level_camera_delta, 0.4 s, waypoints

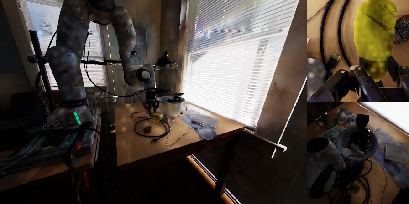R -7 291 692, 9 98 -16, -85 0 -52, 39. Camera 387, 0 28 96, 100 0 0

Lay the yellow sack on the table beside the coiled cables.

R494564494500493500461
